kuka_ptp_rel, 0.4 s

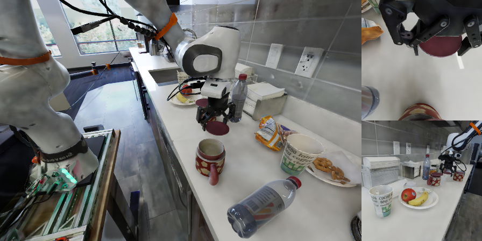R joints -9 13 8 -129 -2 142 88, 540 -15 56, -1 1 -100, -100 -1 1, 86. Camera 316 -445 412, 17 81 -56, 97 -22 -4

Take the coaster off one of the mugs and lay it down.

PTP_REL {A1 0.54, A2 3.40, A3 -0.56, A4 0.47, A5 -0.49, A6 2.86, A7 1.45}
GRIP(45.4)
